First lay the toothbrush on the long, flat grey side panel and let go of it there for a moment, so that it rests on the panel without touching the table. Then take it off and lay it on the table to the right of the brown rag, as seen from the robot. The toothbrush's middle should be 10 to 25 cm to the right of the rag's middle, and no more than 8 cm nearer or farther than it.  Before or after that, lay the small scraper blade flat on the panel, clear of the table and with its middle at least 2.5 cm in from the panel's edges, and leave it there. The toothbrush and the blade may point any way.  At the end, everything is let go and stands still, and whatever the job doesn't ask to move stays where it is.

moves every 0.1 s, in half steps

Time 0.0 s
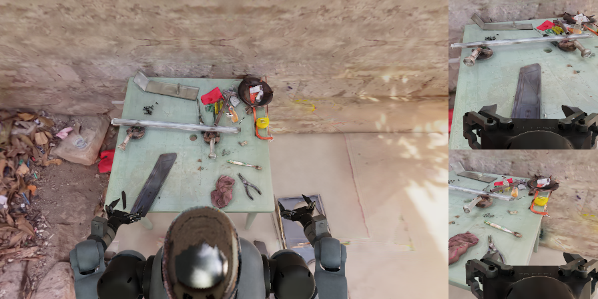C563 R572777339478557579596499527103e572733190 L408782336521561576596500473104e420743194

L483508511490494499460
L467518520480486501460
L443528540468478502460e196316549
L428562533448472500460e169276626
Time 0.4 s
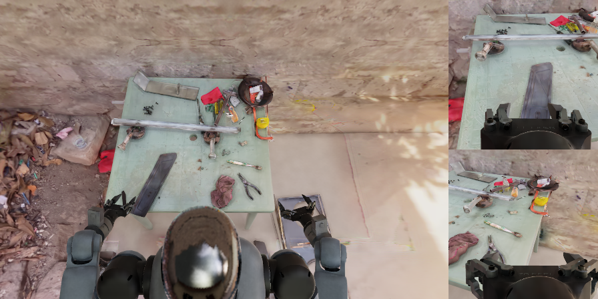C563 R572777339478557579596499527103e572733190 L401783343515567572598496483056e395731199

L409590540432464501468e199290712
L395614545420456503480e247310777
L399634537414452504493e300322815
L408644528411452506500e358312849
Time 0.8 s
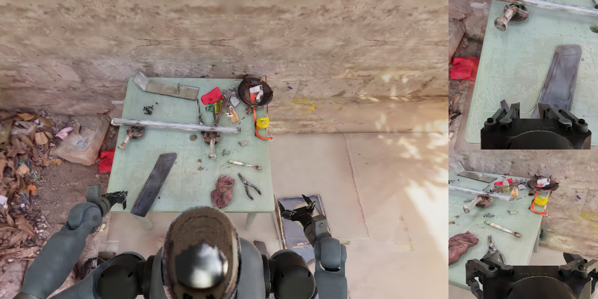C563 R572777339478557579596499527103e572733190 L392796350509586550599488503030e361707229

L421628513423458511500e416326821
L436606502437464514500e469354779
L460564499463480512500e498414672
L468516504491496509500
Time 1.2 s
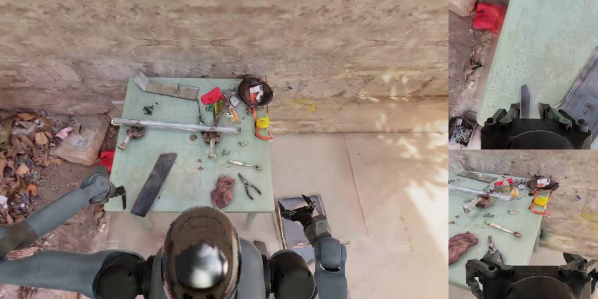C563 R572777339478557579596499527103e572733190 L384811351498598521597497523030e352685270

L490506495
hold
hold
L500522496
L501542492500502500500
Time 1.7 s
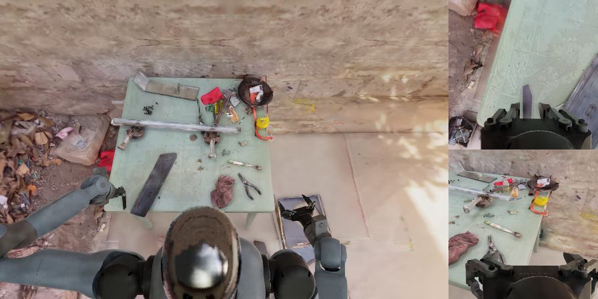C563 R572777339478557579596499527103e572733190 L384814351498598521597497523030e352684272

L499548488
L496542494
L496530496
L496522496
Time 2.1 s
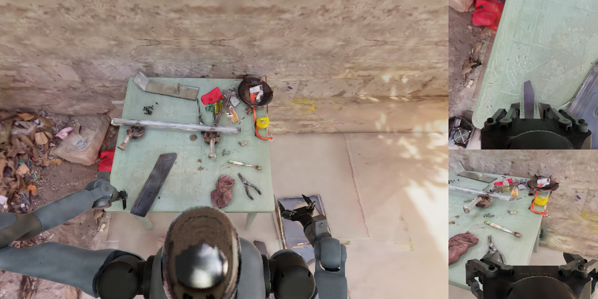C563 R572777339478557579596499527103e572733190 L383821350498598521598498522030e354683278

L498516498
L500510498
L498508496
L500500500
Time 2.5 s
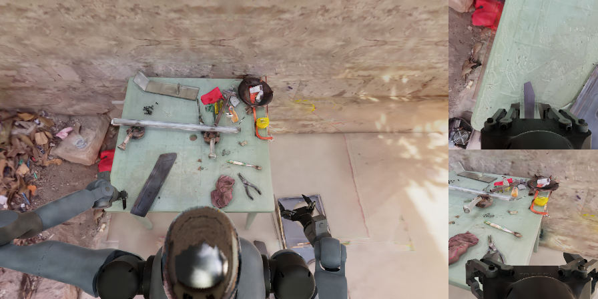C563 R572777339478557579596499527103e572733190 L383822351498598521597498522030e354683280

L500500500
L502506496
hold
hold
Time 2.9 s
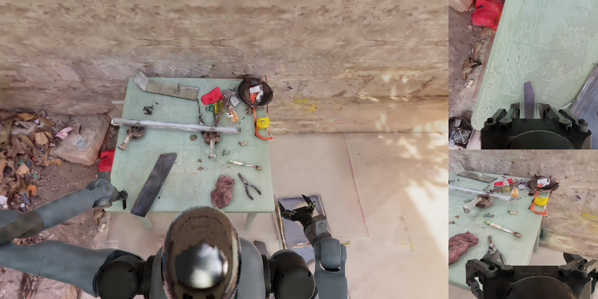C563 R572777339478557579596499527103e572733190 L383822350498598521598498522030e354683280

hold
L500502500
L500504500
L500506500
L498506498
L500500500
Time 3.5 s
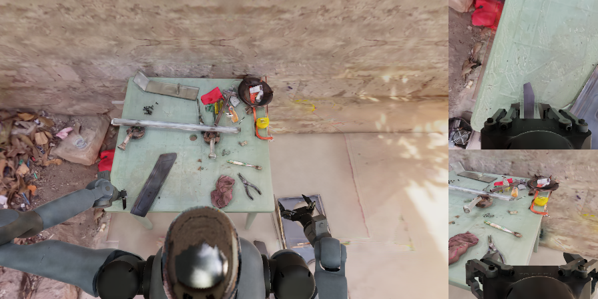C563 R572777339478557579596499527103e572733190 L383822351498598521597498522030e354683280

L500500500
L502496498
L500494500
L500494502e498500494
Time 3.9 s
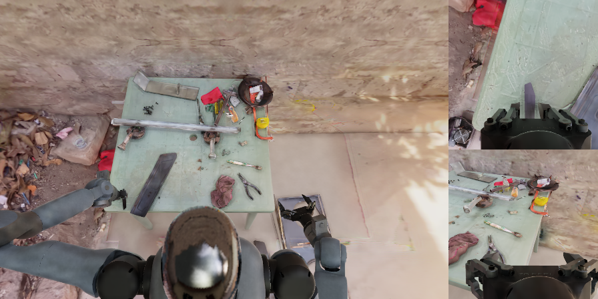C563 R572777339478557579596499527103e572733190 L383821351498598520597498522030e354683280

hold
hold
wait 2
L504500496500500500494
L504502494502500500494
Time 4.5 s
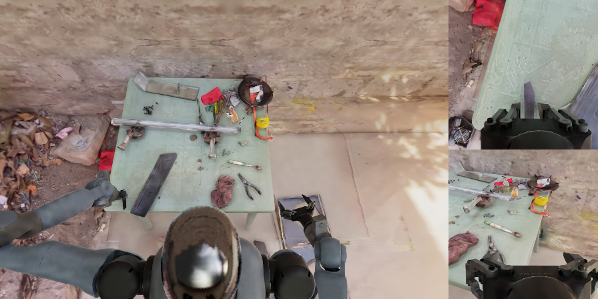C563 R572777339478557579596499527103e572733190 L383821351497598521597498522027e354683279

L504504496502500500495
L502504496
hold
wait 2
L500504498
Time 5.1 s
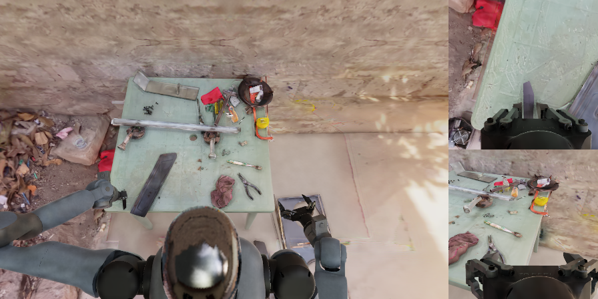C563 R572777339478557579596499527103e572733190 L384822350497598521597498522024e354683279

L500506498
L500504500
L498504502
hold
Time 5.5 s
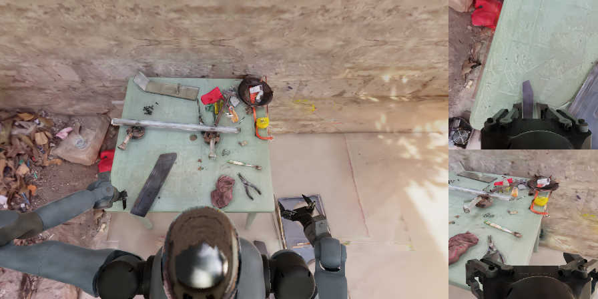C563 R572777339478557579596499527103e572733190 L384822350498598521598498522024e354683280

hold
L498502500500500500476
L498502500500500500476
L500500500500500500484
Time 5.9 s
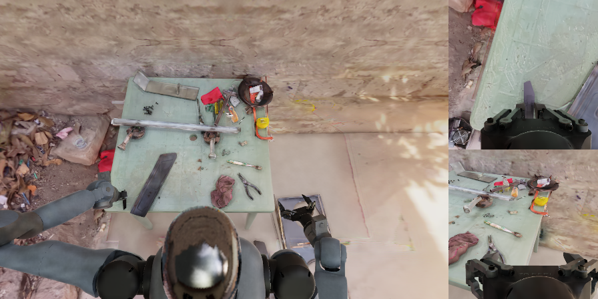C563 R572777339478557579596499527103e572733190 L384822350498598521598498522016e354683279

L500500500500500500484
L500500500500500500484
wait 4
L500476500
L500452500
L524428526500512498490
L549414547502524498490
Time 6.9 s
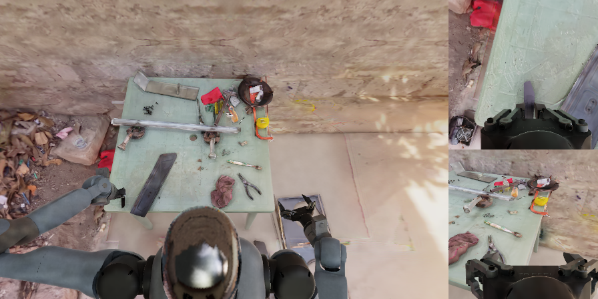C563 R572777339478557579596499527103e572733190 L386813352499598520599498517016e354682276

L571432579504528500490
L586462588502530500490
L590484594502530500490
L582498592500528502490e571454635
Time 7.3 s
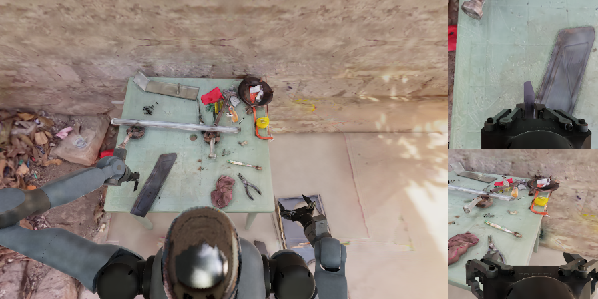C563 R572777339478557579596499527103e572733190 L404805370504598521600497495016e361675296

L584500592500528502490e581460630
L580498596502528502490
L578516592502526500490
L576530593502526500490
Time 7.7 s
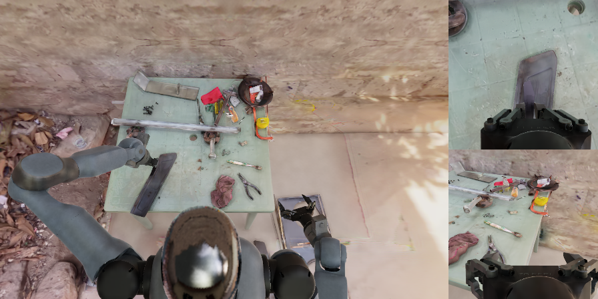C563 R572777339478557579596499527103e572733190 L423807388509598520597497474016e377672319

L550550564500522502490e583516582
L525560542500516502490e570520563
L499554518500508504490
L493538508
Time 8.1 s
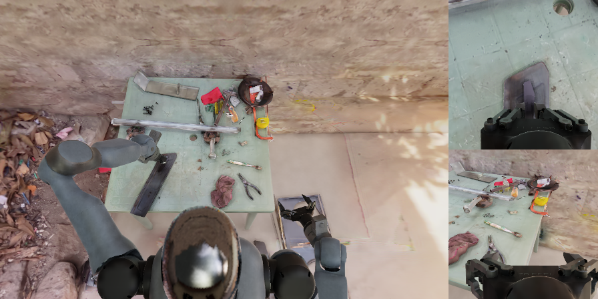C563 R572777339478557579596499527103e572733190 L428818395510598519593498465016e389676330

L496522504
L500516502e519498513
L500508502e517492511
L498500504
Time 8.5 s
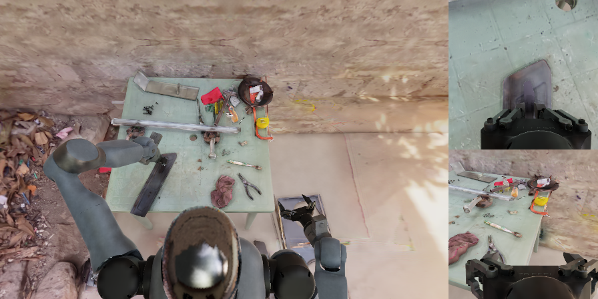C563 R572777339478557579596499527103e572733190 L429821395509598519593498464016e392677332

L498496504
L498496502
L498496502
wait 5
L500500498500500500514
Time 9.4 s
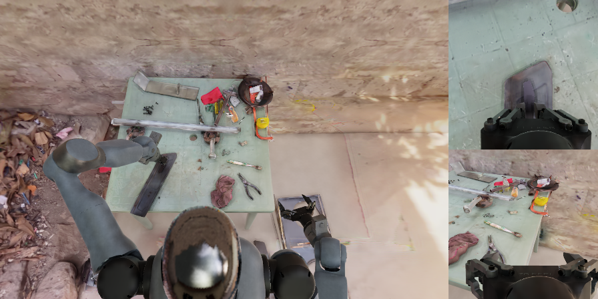C563 R572777339478557579596499527103e572733190 L428821396509598519594498465017e392676332

L500500498500500500514
L500498500500500500512
L500496500
L500472500e510466499
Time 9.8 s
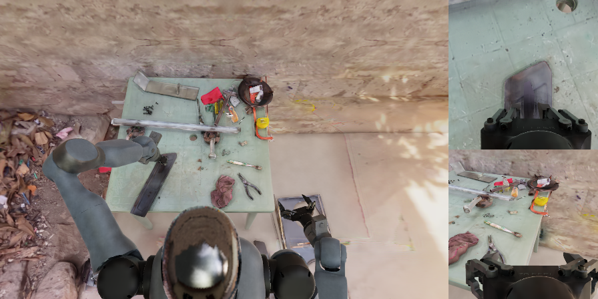C563 R572777339478557579596499527103e572733190 L428820395509598519594498465029e392675332

L500448498500502500500e509448493
L537426492504522496500
L570420477507540492500
L603444461507546492500
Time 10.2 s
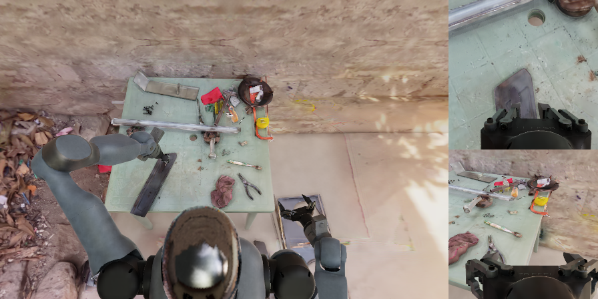C563 R572777339478557579596499527103e572733190 L436806393515597520585498448029e393664329

L621468456509546493500e530466506
L636488449507548492500
L632496453507548492500
L633500465507550492500
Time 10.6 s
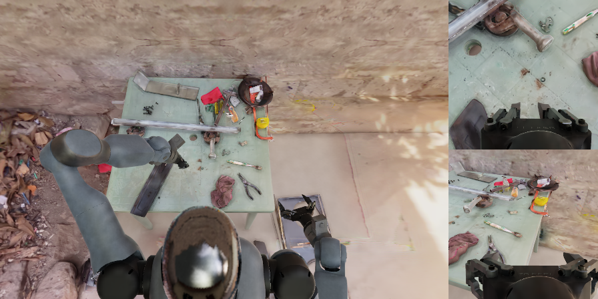C563 R572777339478557579596499527103e572733190 L463803386527594519562498422029e401661333

L634504473507550492500
L635502493507548492500e552528534
L632500507509546493500e552538534
L628500527509544493500
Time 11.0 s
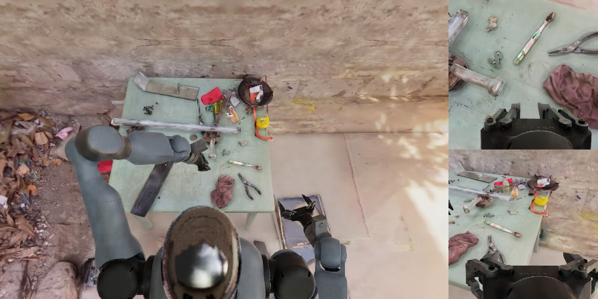C563 R572777339478557579596499527103e572733190 L490803384537592512530500405029e412666339

L630500535509546493500
L625500551511546493500e568558531
L623502554511546493500e564574526
L612516556509540493500
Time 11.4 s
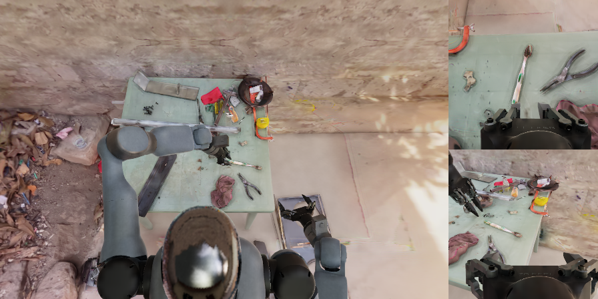C563 R572777339478557579596499527103e572733190 L516804391544590503495506400029e427677345

L607524553509538493500
L562536538506528494500e550584507
L522544528506518496500e514580503
L503530514502506498500
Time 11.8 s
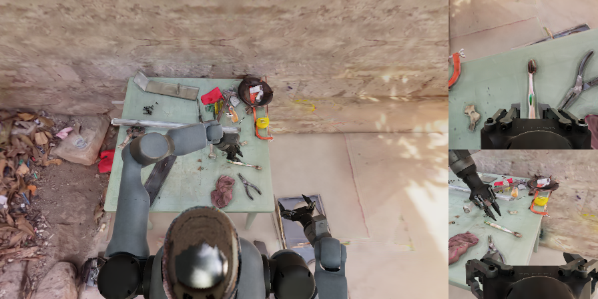C563 R572777339478557579596499527103e572733190 L527811396547588498477510403029e438691347

L504508504
L504496500
hold
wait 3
L498520496494500500500
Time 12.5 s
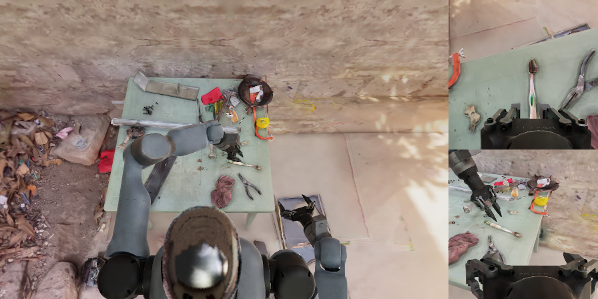C563 R572777339478557579596499527103e572733190 L528812396547588497476510403029e438693347

L497540492490498501500
L498546496494498502500
L500538500496500502500e502548494
L498526502e496542496
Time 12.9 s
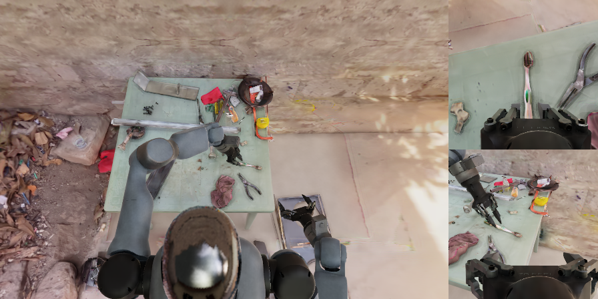C563 R572777339478557579596499527103e572733190 L528819395546589493476505403029e440700346

L500518504
L498510504
L500506502
L502502500500500500470
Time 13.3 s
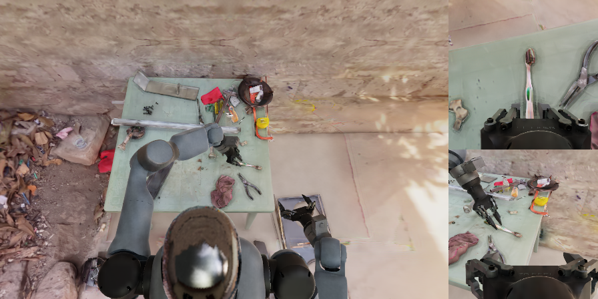C563 R572777339478557579596499527103e572733190 L527821396546588493477505403024e440703346

L502502500500500500470
L502502498500500500481e494508500
L502502498500500500489e494508500
L500502498498498498489
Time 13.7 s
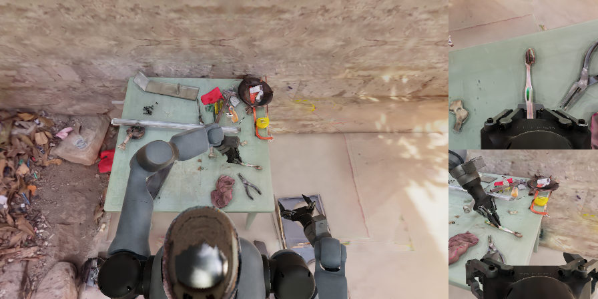C563 R572777339478557579596499527103e572733190 L528821396547588494477505403012e440704346

L498502498500500500489
hold
hold
hold
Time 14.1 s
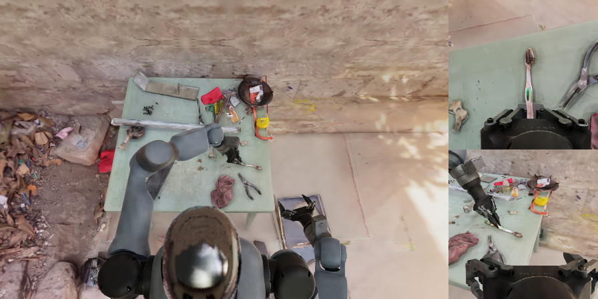C563 R572777339478557579596499527103e572733190 L528821395547588494477505403012e439703346

hold
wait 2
L500474500
L498448500500496500490
L474418492498482498490
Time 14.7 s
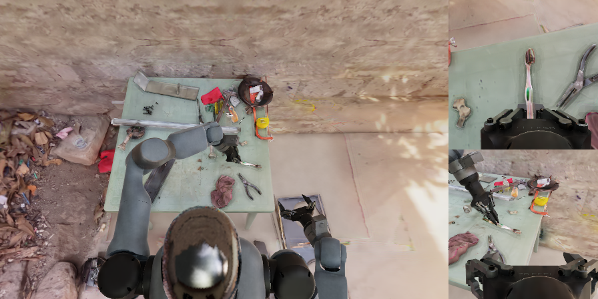C563 R572777339478557579596499527103e572733190 L525815395546589495481505402012e434699346

L445406478496468496490
L413428458496464496490e345452473
L402450441496466496490e345472457
L394472431492466495490
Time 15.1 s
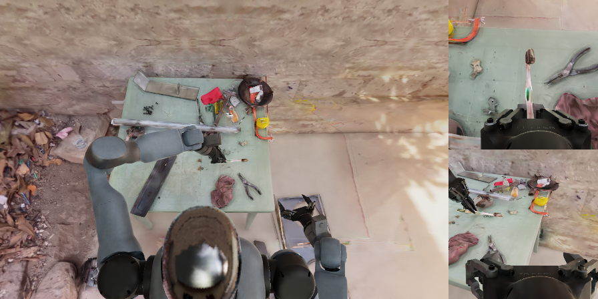C563 R572777339478557579596499527103e572733190 L504804390547588507510503401012e405690340

L394478437494464494490
L392486442496464496490
L390492440494464496490e395482423
L390492444494464496490e403478417
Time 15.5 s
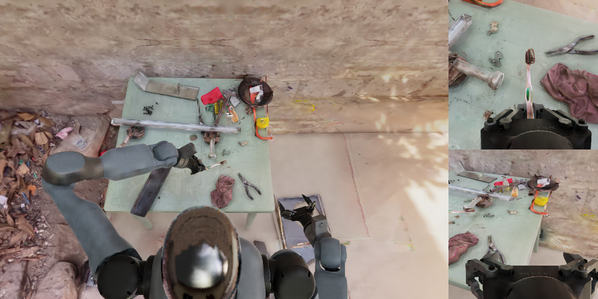C563 R572777339478557579596499527103e572733190 L479802380546587518538499408012e380688324

L383494448496462496490
L387494448496462496490
L387494448496462496490
L387494452496460496490e436488387
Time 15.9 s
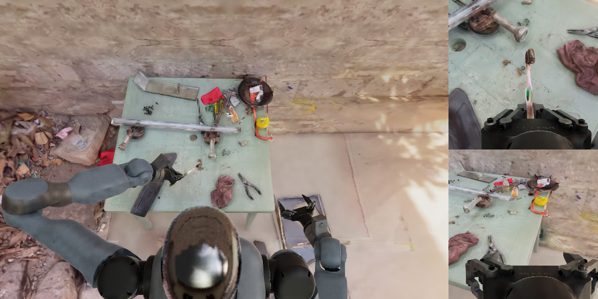C563 R572777339478557579596499527103e572733190 L453802370540587528563495423012e363687301

L385496452496460496490e444490382
L385500454496462496490
L385506456496460496490
L386522460496460498490
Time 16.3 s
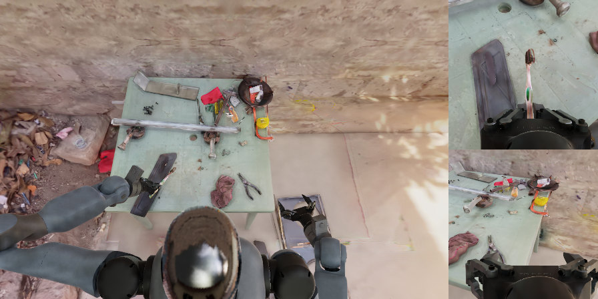C563 R572777339478557579596499527103e572733190 L427804360532587536583492445012e353688277

L388534460496460498490
L420552472498466498490
L449564484498474498490
L478552495498488500490
